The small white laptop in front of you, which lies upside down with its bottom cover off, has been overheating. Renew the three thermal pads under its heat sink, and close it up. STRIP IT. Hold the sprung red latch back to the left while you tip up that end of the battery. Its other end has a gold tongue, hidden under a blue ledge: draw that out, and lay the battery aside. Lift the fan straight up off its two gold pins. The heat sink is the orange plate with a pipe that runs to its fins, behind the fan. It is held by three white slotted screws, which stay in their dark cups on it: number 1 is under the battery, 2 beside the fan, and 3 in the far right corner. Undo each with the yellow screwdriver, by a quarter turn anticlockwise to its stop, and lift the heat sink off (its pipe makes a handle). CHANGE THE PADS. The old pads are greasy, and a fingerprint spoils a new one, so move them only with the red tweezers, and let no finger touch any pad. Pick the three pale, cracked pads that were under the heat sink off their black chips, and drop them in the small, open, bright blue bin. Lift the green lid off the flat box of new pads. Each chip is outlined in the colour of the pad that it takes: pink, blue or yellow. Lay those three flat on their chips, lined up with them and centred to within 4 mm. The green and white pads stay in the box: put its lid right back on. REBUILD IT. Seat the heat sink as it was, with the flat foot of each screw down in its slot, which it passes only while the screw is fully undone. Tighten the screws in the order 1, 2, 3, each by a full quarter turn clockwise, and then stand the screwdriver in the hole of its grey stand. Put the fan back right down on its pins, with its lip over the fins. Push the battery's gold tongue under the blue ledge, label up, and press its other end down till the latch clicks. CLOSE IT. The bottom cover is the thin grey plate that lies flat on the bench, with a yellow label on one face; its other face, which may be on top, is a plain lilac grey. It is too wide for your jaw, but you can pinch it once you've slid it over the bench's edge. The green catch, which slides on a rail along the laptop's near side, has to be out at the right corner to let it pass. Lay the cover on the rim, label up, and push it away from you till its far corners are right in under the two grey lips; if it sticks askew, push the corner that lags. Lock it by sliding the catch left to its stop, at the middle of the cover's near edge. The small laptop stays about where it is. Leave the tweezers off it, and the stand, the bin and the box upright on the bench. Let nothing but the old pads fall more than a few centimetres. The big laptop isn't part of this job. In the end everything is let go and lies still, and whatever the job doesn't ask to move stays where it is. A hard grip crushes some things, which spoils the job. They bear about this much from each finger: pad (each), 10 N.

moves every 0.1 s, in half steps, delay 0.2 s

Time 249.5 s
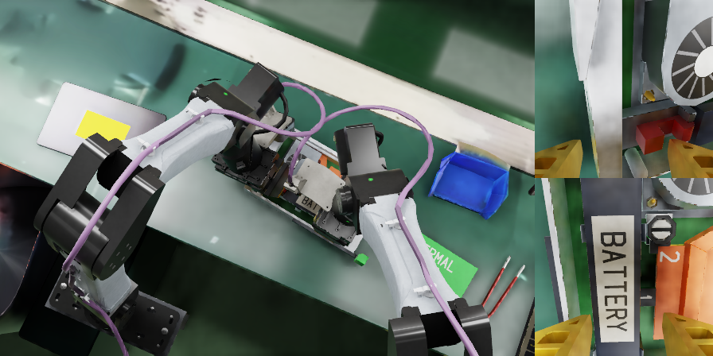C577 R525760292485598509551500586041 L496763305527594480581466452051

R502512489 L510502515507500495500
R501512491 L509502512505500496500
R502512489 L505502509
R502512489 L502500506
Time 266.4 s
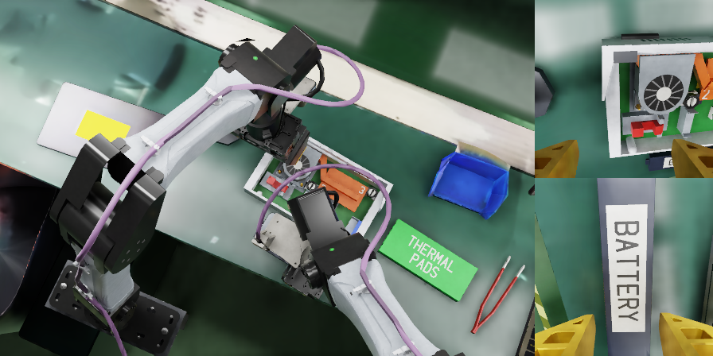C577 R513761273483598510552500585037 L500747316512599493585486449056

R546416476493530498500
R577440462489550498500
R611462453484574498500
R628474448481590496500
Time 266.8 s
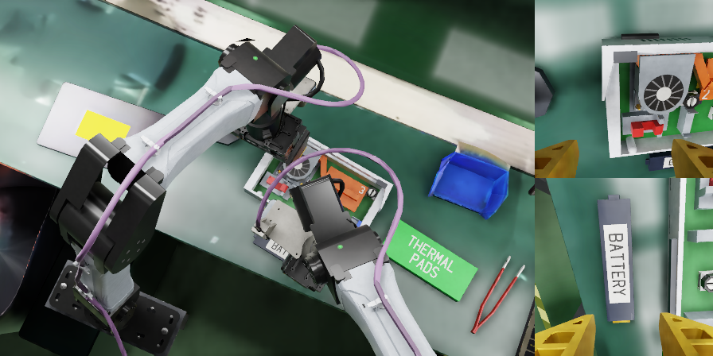C577 R516748273483598513560500580037 L500747316512599493585486449056

R634488437477596496500
R631494434477598496500
R623494435478596498500 L513502495501500504505
R616492438480592497500 L524502489503500507505
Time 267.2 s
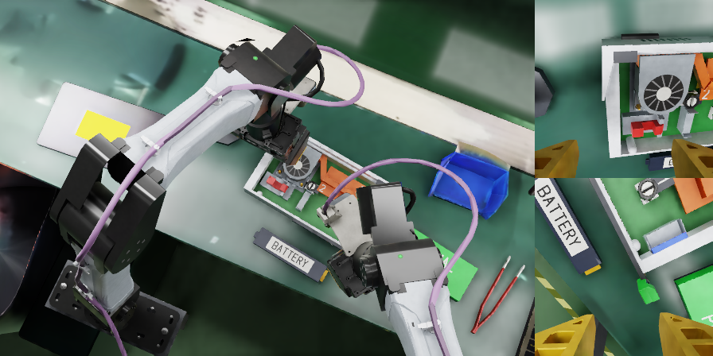C577 R536746270490599513590504543037 L500747316512599493585486449056

R604490443481584496500 L540504482507500512500
R594490444482578498500 L555504481509498518500
R583488449484568498500 L553512486510494520500
R574488454487564499500 L541528489506492521500
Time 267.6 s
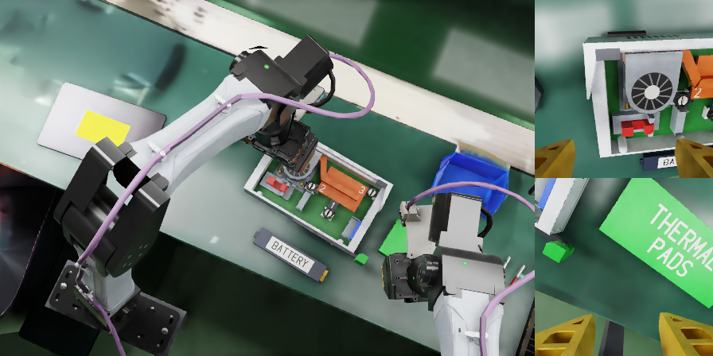C577 R555746264496600509600505496037 L506746313510599496584489446060

R565486462487554499500 L514544492502490521500
R559486469489548498500 L502546499500492517500
R548484475489540500500 L497540503499492513500
R541484478491536499500 L500538504499496509500
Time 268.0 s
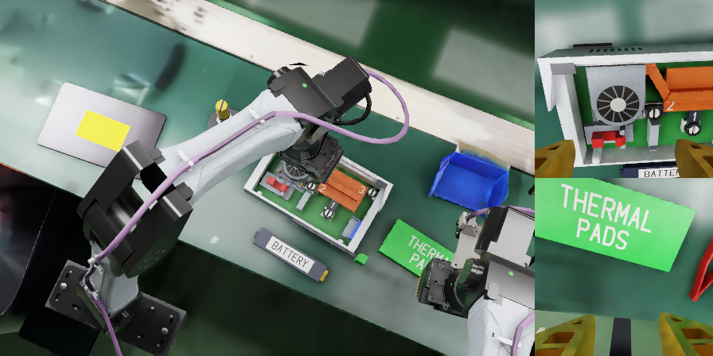C577 R566746259498600505594503466037 L511749311504600499585496447060

R531484481493528498500 L499536503499496509500
R525484482493522498500 L498534501499498509500
R516484485494514500500 L497532499497498510500
R510484487496508500500 L495530498497498510500
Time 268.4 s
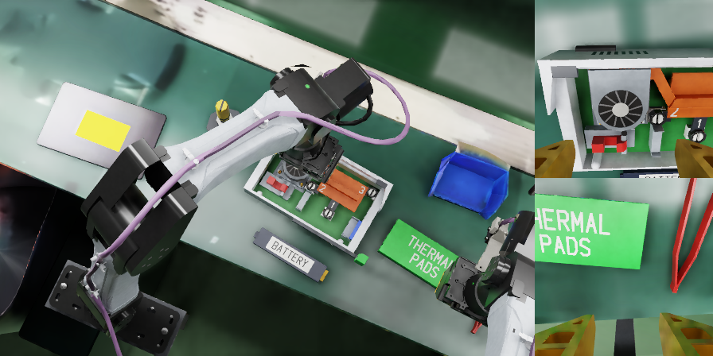C577 R571746258499600503588502452037 L512750312504600500586497448060

R506484487496504500500 L497530497495498510500
R504484488496504500500 L497530497497498510500
R504484488496504500500 L497526497497500508500
R504484488 L500512500
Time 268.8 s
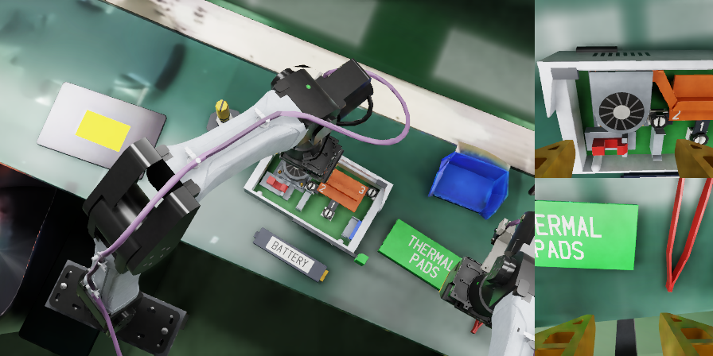C577 R572746258500600502587502450037 L511752312502600499586498449060

R503486490
R501490491
R500494494
R499496496
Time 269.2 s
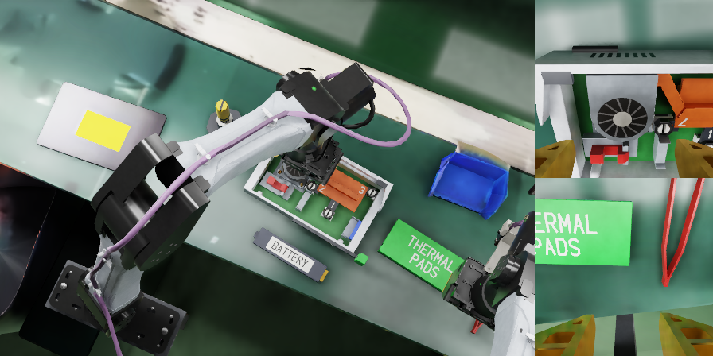C577 R573745256500600500586501449037 L511754312500600499586499449060

hold
R501496502
R501496504
R501496504
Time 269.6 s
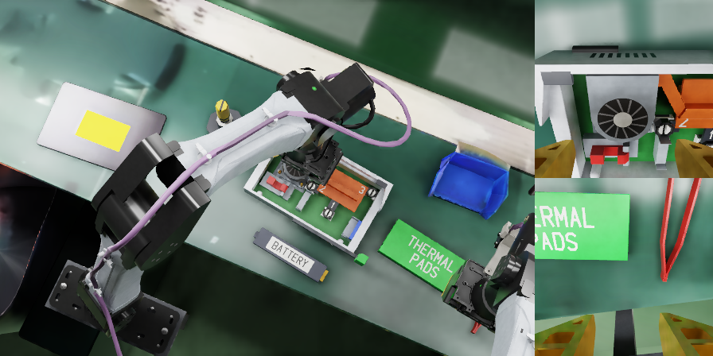C577 R573745256499600500586500449037 L511754312500600499586499449060

R501498504
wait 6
L501510502
L499522503
L500528504
L497532503502502499500
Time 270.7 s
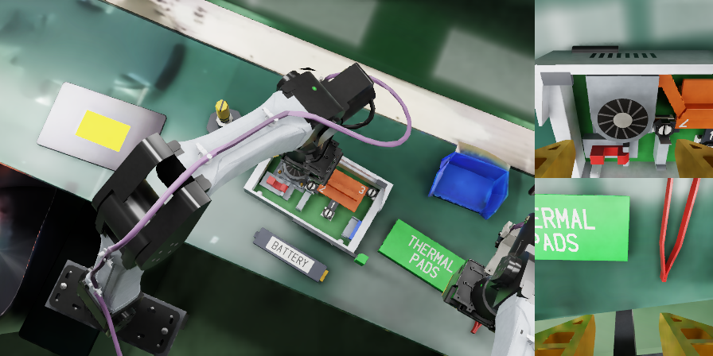C577 R573744256500600500586500449037 L511755312500600499586499449060

L493532498
L492528497
L495526498
L496524500
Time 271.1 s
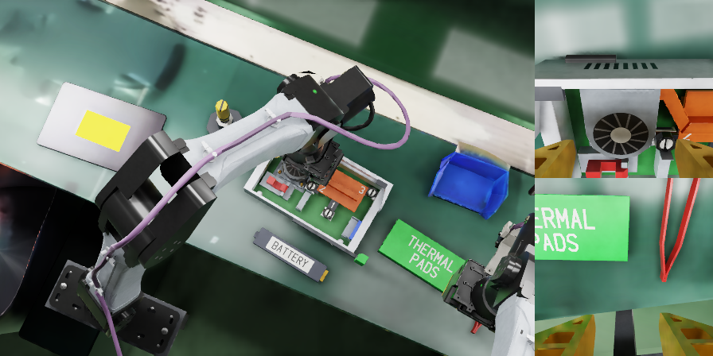C577 R573744256500600500586500449037 L512758312501600500586499449060

L493524498
L490524497
L490520497
L490516497
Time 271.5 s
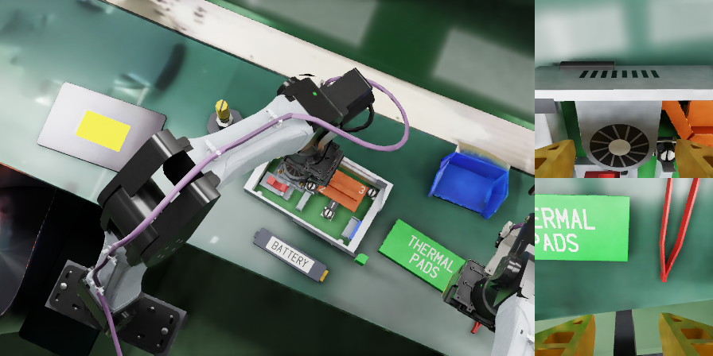C577 R573744256500600500586500449036 L512760313502600500586499449060

L492512497
L492512495
L490512495
L490508495
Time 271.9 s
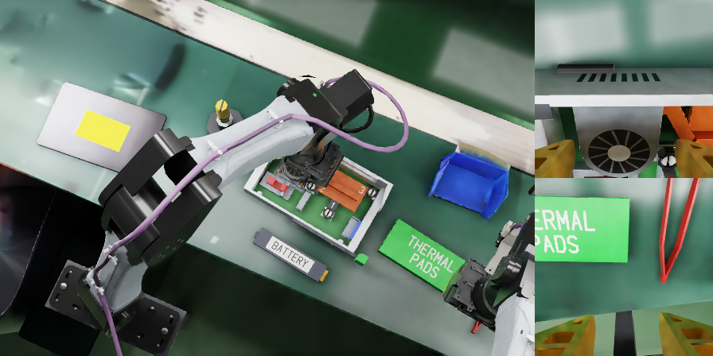C577 R573744256500600500586500449036 L512761313502600500586499449060

L495504498
hold
hold
hold
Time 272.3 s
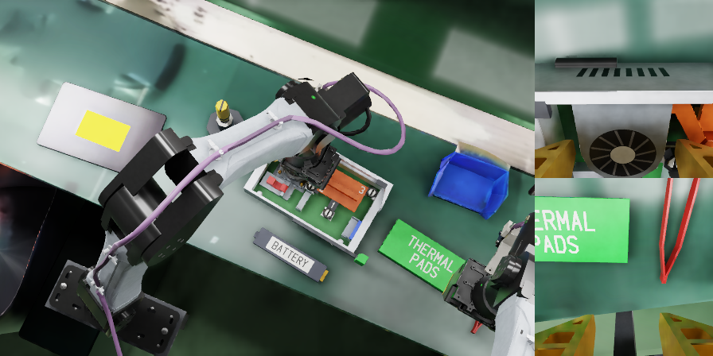C577 R573744256500600501586500449036 L511762312501600500586499448060

hold
L500500500500500500482
L500500500500500500482
L500500500500500500490
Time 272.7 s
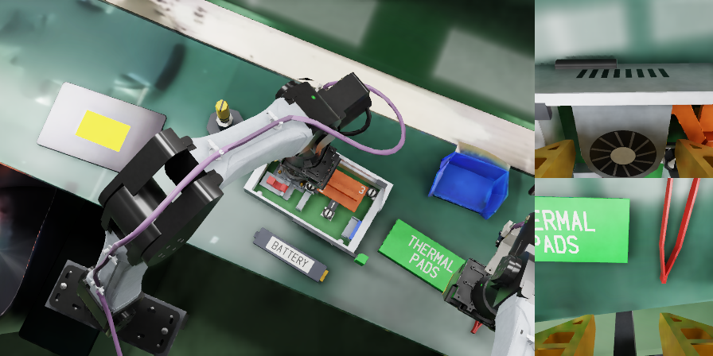C577 R573744256500600501586500449036 L511762312501600500585499448052

L500500500500498500493
L502500499500498500493
L502500499500500500493
L500500500
hold
L500492500
L500486500
L500480500
L500476500
L500476500
L500476500
L500476500
L500476500
L500476500
L500478500
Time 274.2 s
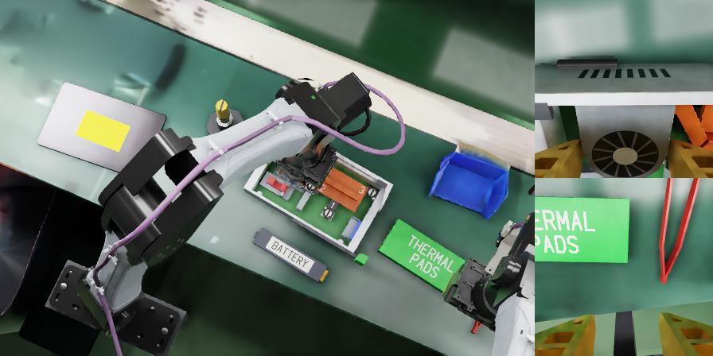C577 R573744256500600501586500449036 L511762312500600500585500448049

L500484500
L502488499
L502488499
L500490500
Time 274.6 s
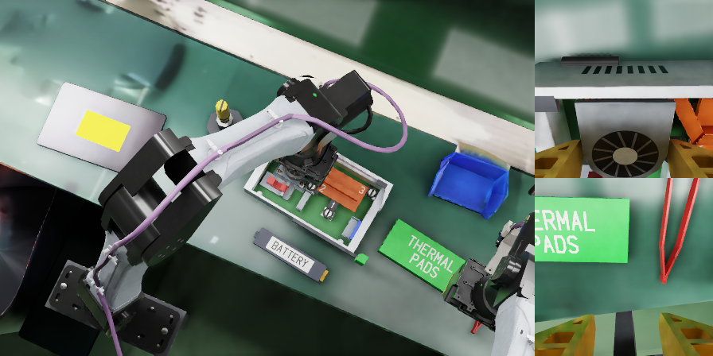C577 R573744256500600500586500449036 L511760312499600500585500448049

L500490500
L502492499
L502496499
hold
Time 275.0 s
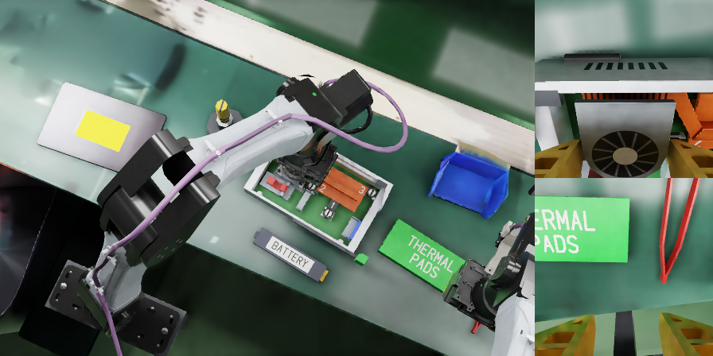C577 R573744256500600500586500449036 L511759312499600500585500448049

L503502503
L503502503
L503502501
L503502501
L503502501
hold
L503502501
L503502501
L502490499
L499476498
L499464496
L496456495
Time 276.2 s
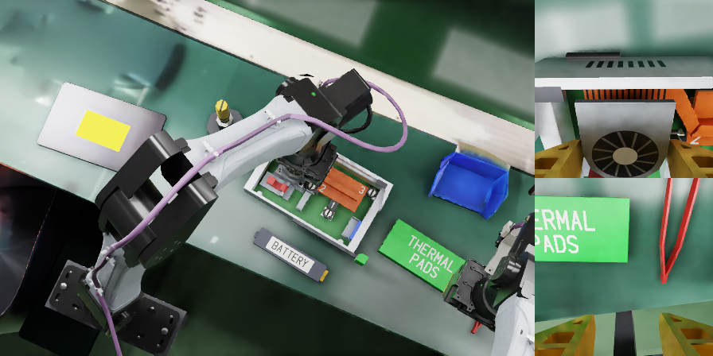C577 R573744256500600500586500449036 L511758312500600500585500448049

L495456493
L493458494
L493452494495498504490
L492446497495498504490
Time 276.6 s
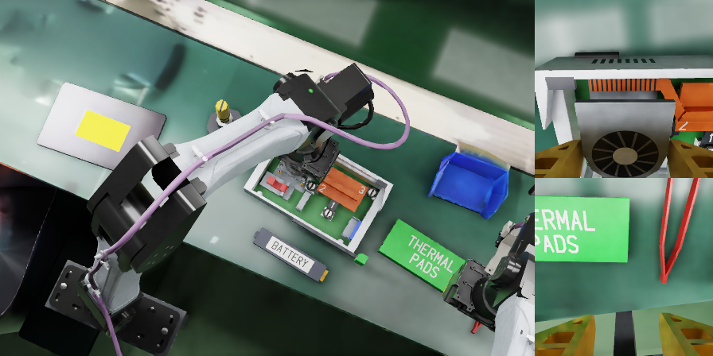C577 R573744256500600500586500449036 L512752313502600502585499448049

L499454520495498504490
L501468540493498505504
L506488564492500507500
L503518574489500511490
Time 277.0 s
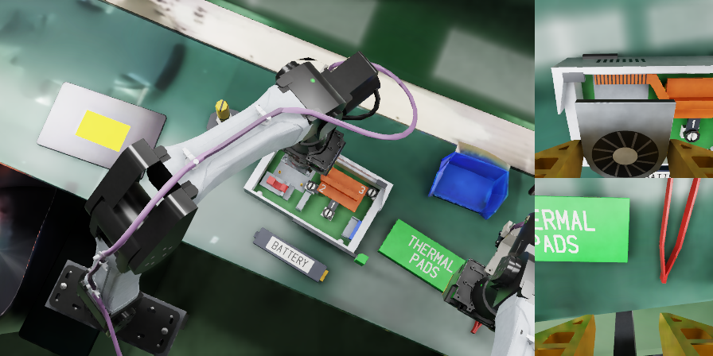C577 R573744256500600500586500449036 L514742316505600504586498449049

L502540566484504515490
L499542554484506515490
L501542542485506512490
L498546533485506512490
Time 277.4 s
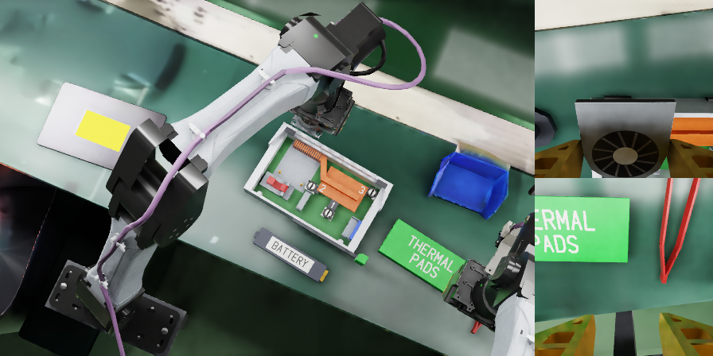C577 R573744256500600500586500449036 L517741330505600505587498451049

L495560519485504512490
L493572509485504512490
L491580499487504509490
L493580498488504509490
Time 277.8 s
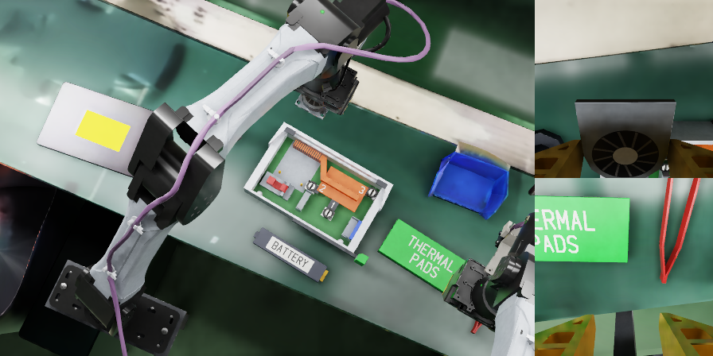C577 R573744256500600500586500449036 L518744336504600504587499450049

L495586498490504506490
L497590499491502505490
L497592499491502505490
L498588501491502505490
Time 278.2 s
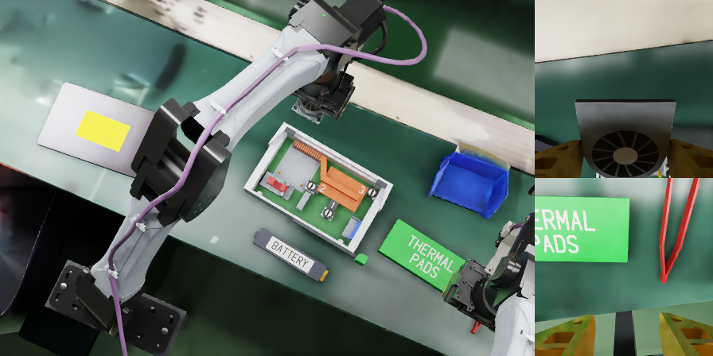C577 R573744256500600500586500449036 L517750336502600502586499450049

L498580501493502505490
L497576499493502505490
L497570497491502505490
L497566497491502505490
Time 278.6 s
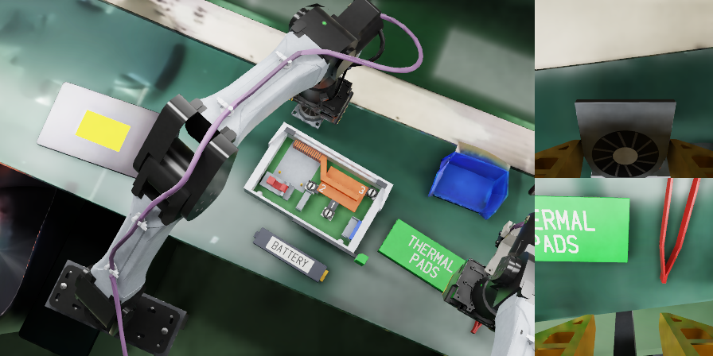C577 R573744256500600500586500449036 L517756336502600503586499450049

L495562498491502505490
L493556494491502505490
L491554493490502506490
L491552493490502506490
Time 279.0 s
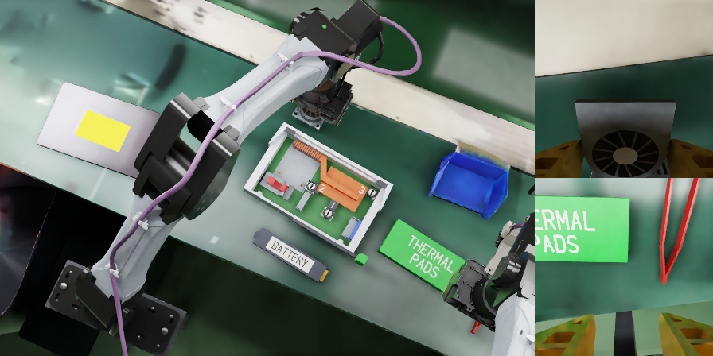C577 R573744256500600500586500449036 L518758336503600503586499450049

L491550493490502506490
L491550493490502506490
L491544493490502506490
L493528494493502505490
